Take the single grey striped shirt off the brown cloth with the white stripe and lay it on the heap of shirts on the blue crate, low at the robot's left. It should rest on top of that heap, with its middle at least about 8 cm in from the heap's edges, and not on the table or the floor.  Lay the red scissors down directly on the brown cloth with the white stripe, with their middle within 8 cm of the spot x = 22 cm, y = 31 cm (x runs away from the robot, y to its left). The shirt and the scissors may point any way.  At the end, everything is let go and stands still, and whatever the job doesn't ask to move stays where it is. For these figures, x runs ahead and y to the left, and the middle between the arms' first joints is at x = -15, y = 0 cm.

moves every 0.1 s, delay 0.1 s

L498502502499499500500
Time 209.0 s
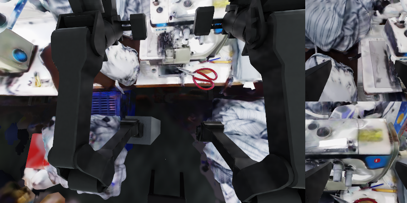C577 R541579327499561580600502500087 L466584331499566576600503498086

L492509507495498501500
L483518513490496501500
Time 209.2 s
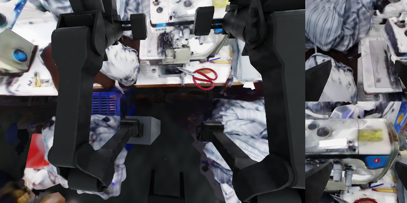C577 R541579327499561580600502500086 L466585332499567575600503499086

L473528517485494501500
L466536520481492501500
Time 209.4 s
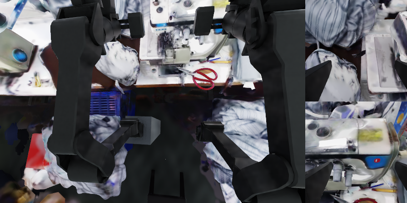C577 R541579327499561579600502500086 L462590334496573569600504502086

L459544520478491500500
L454551516476490499500
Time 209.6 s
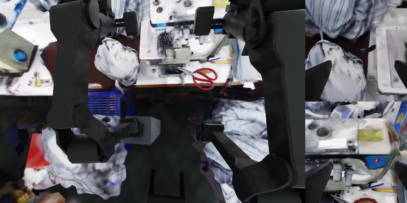C577 R541579327499561579600502500086 L454598338492581557600505507086

L450555511475490498500
L450558505475491496500
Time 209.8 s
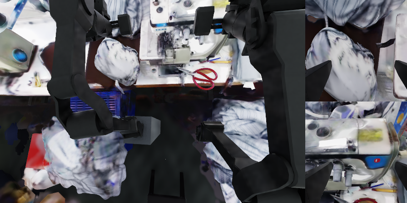C577 R541579327499561579600502500086 L445608340490590542599505513086

L451558499476491494500
L455555493478491494500
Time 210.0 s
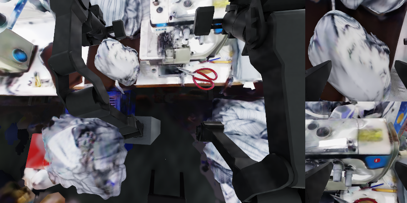C577 R541579327499561579600502500086 L435620340490596525598505518086

L461550489480492494500
L469542488483494494500
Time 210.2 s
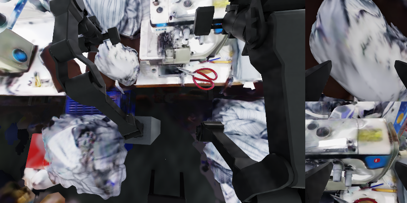C577 R541579327499561579600502500086 L427631338494599509597504524086

L477532489488495495500
L487519493493497497500
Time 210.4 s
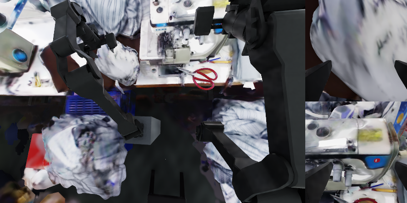C577 R541579327499561579600502500086 L421639335498600498596502528086

L494507498
hold
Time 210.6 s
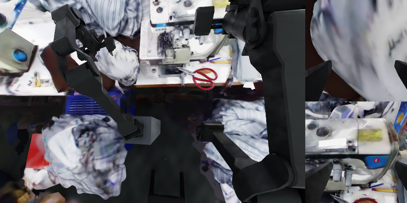C577 R541579327499561579600502500086 L419642334500600494596502529086

hold
hold
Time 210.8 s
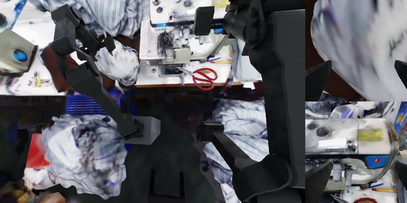C577 R541579327499561579600502500086 L419642334500600494596502529086

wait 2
L500501500500500500460
L500504500500500500460
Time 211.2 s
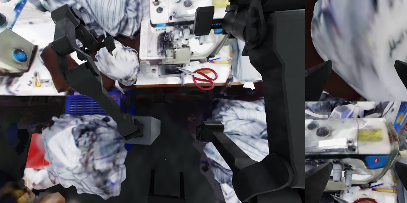C577 R541579327499561579600502500086 L419642334500600494596502529079

L501506500500500500473
L499505500500500500495
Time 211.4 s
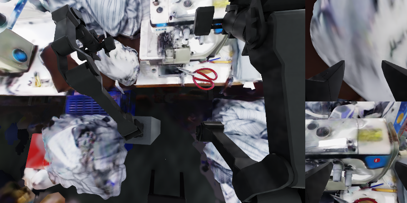C577 R541579327499561579600502500086 L419643334500600494596502529042

L500503500500500500510
L500503500
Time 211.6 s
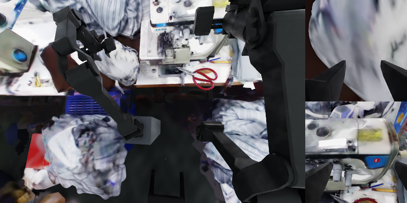C577 R541579327499561579600502500086 L419644334500600494596502529046

L500503500
L499504500
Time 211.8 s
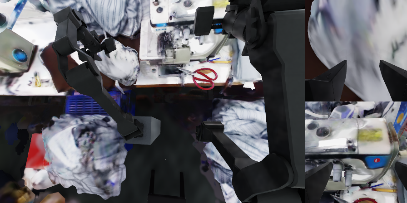C577 R541579327499561579600502500086 L419644334500600494596502529044

L500505499500499500500
L500503499
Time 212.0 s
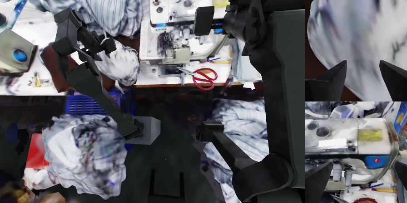C577 R541579327499561579600502500086 L419645334500600494596502529044

L500503500
L499503501
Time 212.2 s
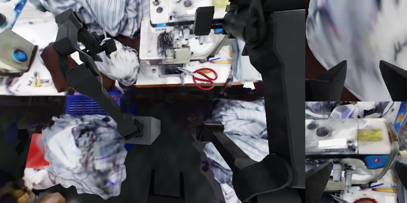C577 R541579327499561579600502500086 L419646334500600494596502529044

L499504500
L499505500
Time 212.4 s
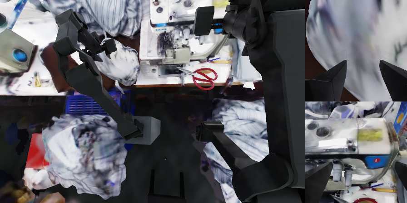C577 R541579327499561579600502500086 L419646334500600494596502530044

L500503500
L501503499500499500500
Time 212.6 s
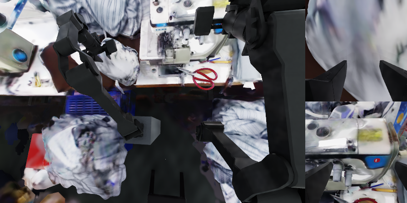C577 R541579327499561579600502500086 L418647334500600494595502530044

L500504500
L499504500
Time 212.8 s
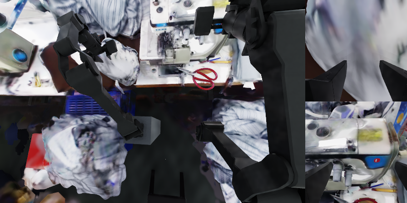C577 R541579327499561579600502500086 L419648334500600494595502530044

L500504500
L500503500
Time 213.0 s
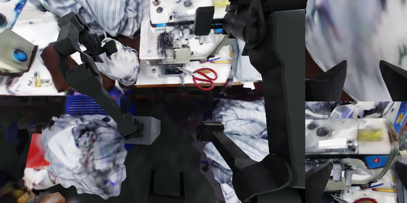C577 R541579327499561579600502500086 L418649334500600494595502530044

L500504500
L500503500
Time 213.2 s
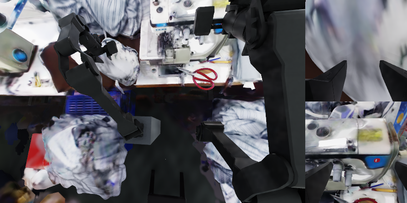C577 R541579327499561579600502500086 L418649334500600494595502530044

L500505500
L500506499
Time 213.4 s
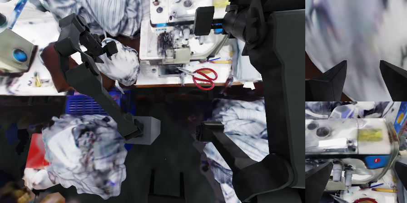C577 R541579327499561579600502500086 L418650334500600494595502530044

L500504499
L500500500
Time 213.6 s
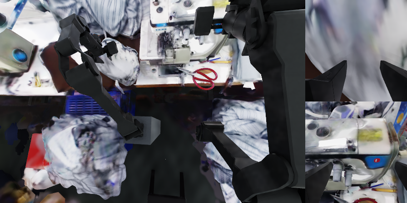C577 R541579327499561579600502500086 L418650334500600495595502530044

hold
hold
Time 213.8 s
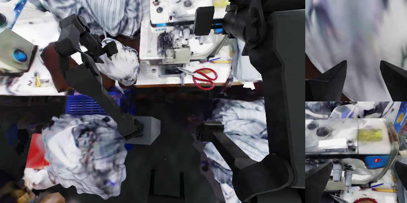C577 R541579327499561579600502500086 L418650334500600495595502530044

hold
L500502499
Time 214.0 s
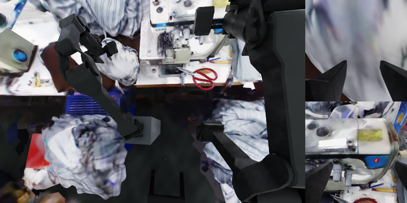C577 R541579327499561579600502500086 L418650334500600495595502530044

L500502500
L500503500500500500460
L500502499500500500460
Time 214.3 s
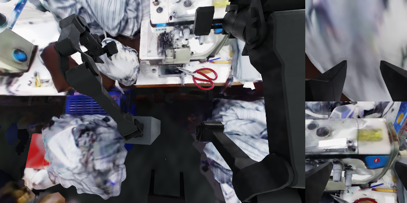C577 R541579327499561579600502500086 L419650334501600495595501530038

L499502499500500500470
L497503497499499501489
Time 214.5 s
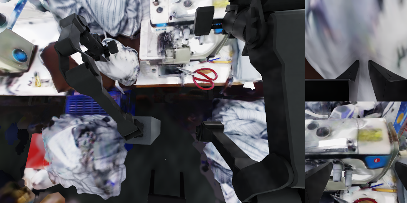C577 R541579327499561579600502500086 L419650334500600496595501530010

L499502498499500500492
L499502498499500500492
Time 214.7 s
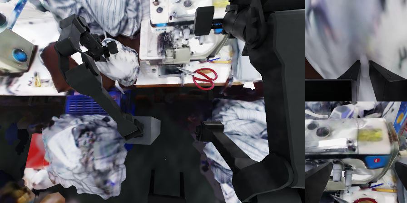C577 R541579327499561579600502500086 L419650334500600496595501531009

L499501499500500500492
L498478496502493501492
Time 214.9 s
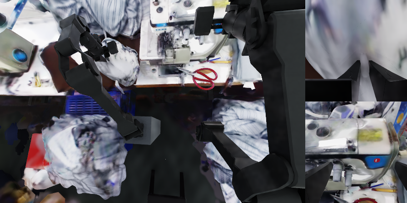C577 R541579327499561579600502500086 L419650334500600496595501531009

L496455493505487502492
L492442489508484503492
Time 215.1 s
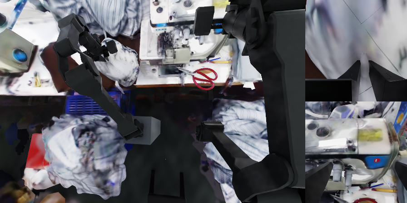C577 R541579327499561579600502500086 L418646333500600497593501535008

L489442485509484504493
L482452474508484503493
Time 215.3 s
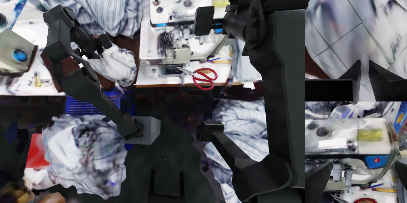C577 R541579327499561579600502500086 L416634331497600502589502546008

L477458466508484503493
L474464461508484503493
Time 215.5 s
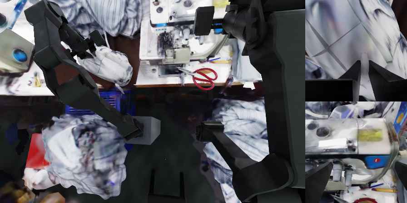C577 R541579327499561579600502500086 L412625326495600507583501556008

L473466460508484503493
L473468459507485502493
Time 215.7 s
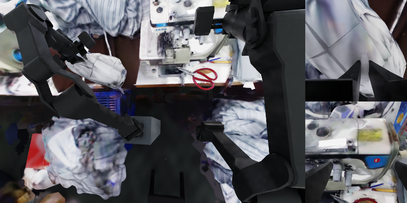C577 R541579327499561579600502500086 L407618318491599511576500565008

L473467459508485502493
L474467459508485503493
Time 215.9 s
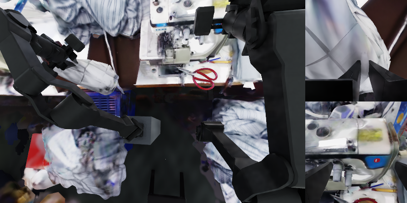C577 R541579327499561579600502500086 L401612310488598515569497573008

L473466459508485503493
L484479476505491502493
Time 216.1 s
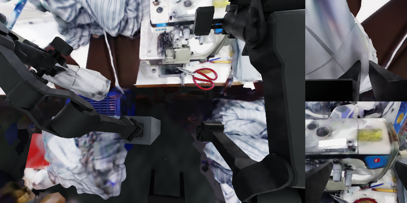C577 R541579327499561579600502500086 L395605302485597519561494579008

L495492493502497501493
L502500501
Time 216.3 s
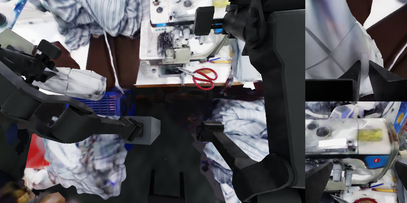C577 R541579327499561579600502500086 L393602298483596521556493583008

hold
hold
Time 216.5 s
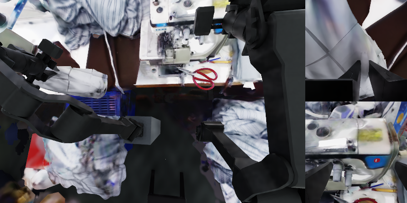C577 R541579327499561579600502500086 L393602298483596521556492582008

hold
hold
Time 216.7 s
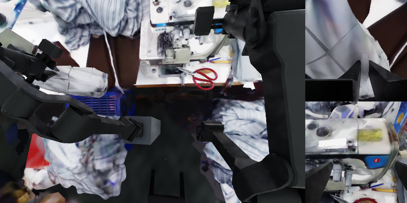C577 R541579327499561579600502500086 L393602298483596521556492582008

hold
hold
